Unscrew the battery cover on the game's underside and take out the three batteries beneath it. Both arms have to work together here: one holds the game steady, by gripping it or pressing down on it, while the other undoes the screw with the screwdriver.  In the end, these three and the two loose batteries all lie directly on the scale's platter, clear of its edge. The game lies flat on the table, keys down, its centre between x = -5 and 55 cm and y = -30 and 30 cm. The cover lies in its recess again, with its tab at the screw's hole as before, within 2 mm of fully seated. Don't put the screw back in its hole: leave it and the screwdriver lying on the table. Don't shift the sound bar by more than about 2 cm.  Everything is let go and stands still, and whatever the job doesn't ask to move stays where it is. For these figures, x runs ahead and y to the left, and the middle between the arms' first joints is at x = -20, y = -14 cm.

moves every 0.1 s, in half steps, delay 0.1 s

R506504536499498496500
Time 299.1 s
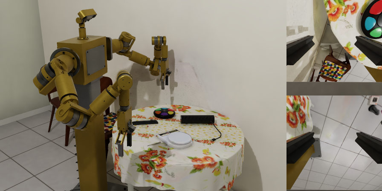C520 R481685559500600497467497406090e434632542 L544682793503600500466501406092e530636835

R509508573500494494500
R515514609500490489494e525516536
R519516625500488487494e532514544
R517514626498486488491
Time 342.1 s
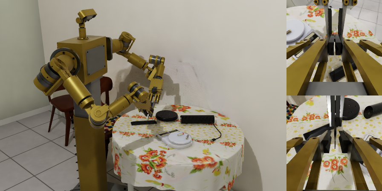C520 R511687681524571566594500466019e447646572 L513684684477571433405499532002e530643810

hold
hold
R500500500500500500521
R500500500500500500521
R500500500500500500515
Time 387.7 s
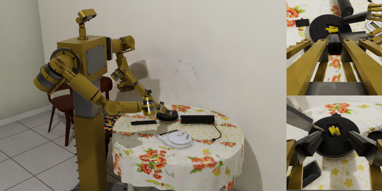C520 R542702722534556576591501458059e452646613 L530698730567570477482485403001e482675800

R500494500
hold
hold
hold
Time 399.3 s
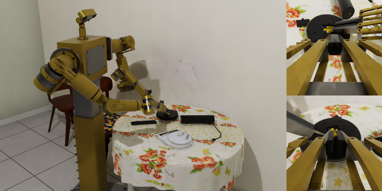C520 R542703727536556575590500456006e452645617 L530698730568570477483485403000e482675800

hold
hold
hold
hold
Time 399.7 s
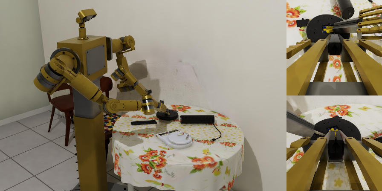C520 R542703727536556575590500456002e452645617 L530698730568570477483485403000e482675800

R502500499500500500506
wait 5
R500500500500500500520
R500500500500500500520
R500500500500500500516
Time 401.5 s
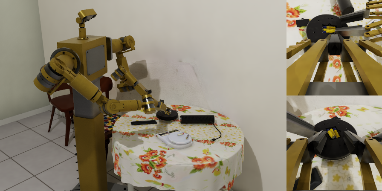C520 R542700725537556575590499456042e452646614 L530698730568570477483485403000e482675800

hold
hold
hold
R502508495500494500521
R504518488500486500521
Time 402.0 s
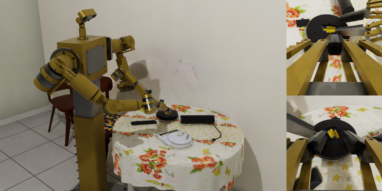C520 R542701724536556575591499458046e452645614 L530698730568570477483485403000e482675800

R507516489501490502521
R506510494501496502510 Le480506503
R502510499501498502506 Le473506503
R500512500 L496504501
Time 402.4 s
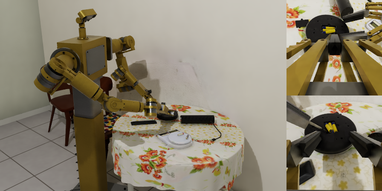C520 R543704722531556577593499463068e455642617 L530698730567570477482485403000e480676800

R498510501
R497510499
R497510497 Le473506503
R496510495 Le469506502
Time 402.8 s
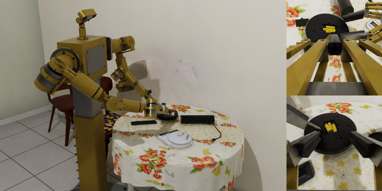C520 R544705722531555577593500463069e455642618 L530698730567570477482485403000e479676800

R498508494 L498504501
R499504492500502500500 L501500497500504500500
R499502490500504500500 L503498497
R499504485499506498500 L503500497500506500500e480504509
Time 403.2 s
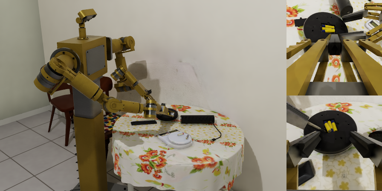C520 R543705721531555577593500463070e454643616 L530698729567570476481485403000e476677800

R498504484499506498500 L504500494500508500500e479506512
R497506480498506501500 L503502497500506500500
R499504479498508501500 L502500495500506500500
R500504481499506498500 L504498494500508500500
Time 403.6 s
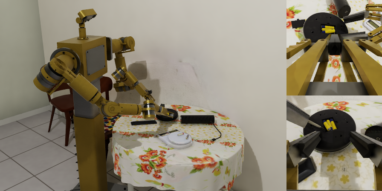C520 R543705718535555576590501457070e451648612 L530698728566570473477485404000e474677802

R498502484499506498500 L507498495500506500500
R498502484500506500500 L507500495500506500500e479504507
R499504485 L505498496e472506506
R500504487500504500500 L500502500500502500500
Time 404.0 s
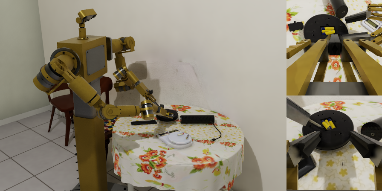C520 R543705715539555574589500454070e449651608 L531698727564571470472485405000e474677804

R500502494
R499504496
hold
hold
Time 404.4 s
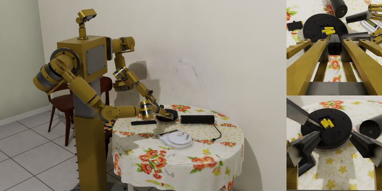C520 R543705714540555574588500452070e449652606 L531698727564571469471485405000e473677804

hold
hold
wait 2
L496494499504500499500
L491490499508500497500
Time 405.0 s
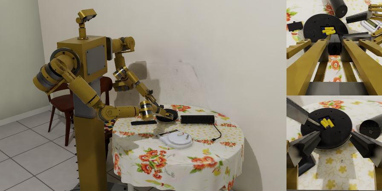C520 R543706714540555574588500452070e449652606 L531698727564571470471486405000e472677804

L490486495508500497500
L490486495508500499500
L490484495509498501500
L491480493507498502500e491490444
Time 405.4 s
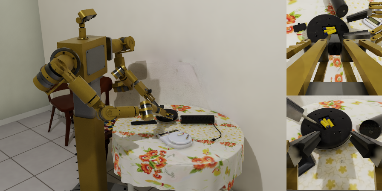C520 R543706714540555574588500452070e449652606 L529696728565572476472493404000e472676796

L494476489507490513500e496476410
L497476491507480525500
L502464480506478528500
L502462480505478526500
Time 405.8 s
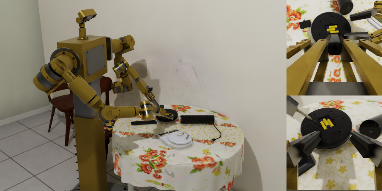C520 R543706714540555574588500452070e449652606 L528693728558581488482498402000e473671779

R500490500 L507464485504484530500
R500480500 L512468492506490536500e592426429
R501476502 L537472504505504543500
R501486504 L535480503500508525500
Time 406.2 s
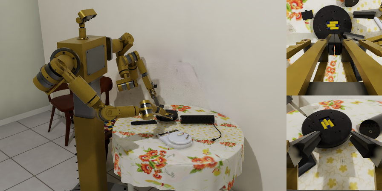C520 R542705714540555573588500452070e449652605 L529688727535594498490501400001e484659761

R501496502 L514490497498500507500
hold
hold
hold
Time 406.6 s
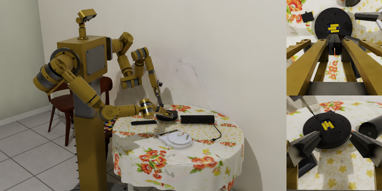C520 R543704714540555573588500452070e449651605 L532687728528596497489501401001e490654758

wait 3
L501498497e503500501
L507498495498502501500e510498505
L514498491498504501500e522496509
L520496491500506500500e534492513
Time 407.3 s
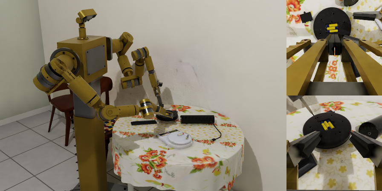C520 R543704714540555573588500452070e449651605 L533687727527596496487500401001e491653758

L524494489500506500500e544488516
L526494491501506502500e552484520
L526494495501508504500e557480522
L525494500502506506500e562476527
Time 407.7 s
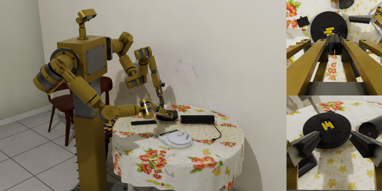C520 R543704714540555573588500452070e449651605 L536686724525597494481499402001e500651762

L523494505503504508500e564472530
L519492512503504509500e564468532
L515492518504504511500e561466536
L512490523504500511500e559464534
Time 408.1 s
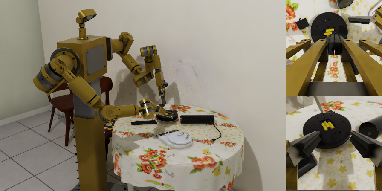C520 R543704714540555573588500452070e449651605 L538685724517598495477499403001e513645768

L507490525504498511500e553464536
L502488529505498513500e548466534
L500488530505498513500e541466532
L497488527504496511499e536470530
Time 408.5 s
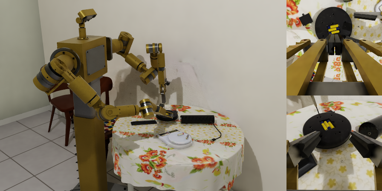C520 R543704714540555573588500452070e449651605 L538684729507600498477500403001e523638774

L496490525503496509499e528476526
L498492518503498508499e519482519
L500494511e512490511
L502496506e504496505
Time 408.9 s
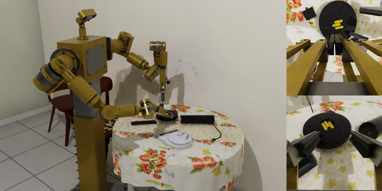C520 R543704714540555573588500452070e449651605 L536682733500600500479500402002e528634779

hold
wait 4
R501492508 L511496500
R502486516 L520492502500502500499
R504490537500498500506 L526490501
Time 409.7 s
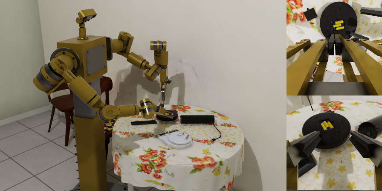C520 R543703714540556573588500452070e449650606 L538681733500600500479500402002e529632780

R505496556500496500506 L527490503500502500499e528464526
R503496567500498500509 L516492503e527468529
R504494566500498500506 L513494508
R501500544500498500505
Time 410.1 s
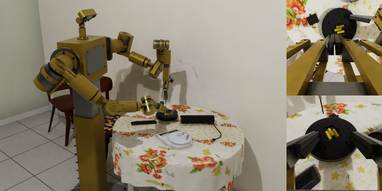C520 R543703725539556573589499454076e451647615 L542679734500600500477500403002e533627783

R500504523
R499510509 Le512486517
R499514503 Le514482521
R498514501 L506500506
